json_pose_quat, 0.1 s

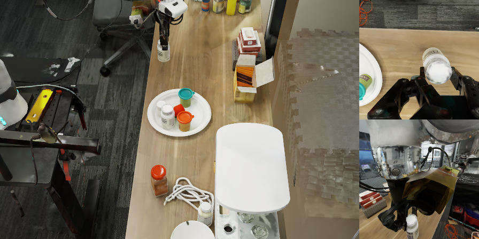R 555 236 118, 0 0 -100, -2 100 0, 40. Camera 684 -959 1147, -4 63 -77, 100 6 0
{"arm": {"position": [0.555, 0.236, 0.118], "rotation": [0.002, 0.008, -1.000, 0.002], "gripper": 0.040}}

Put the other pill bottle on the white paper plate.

{"arm": {"position": [0.557, 0.235, 0.120], "rotation": [0.001, 0.007, -1.000, 0.001], "gripper": 0.000}}
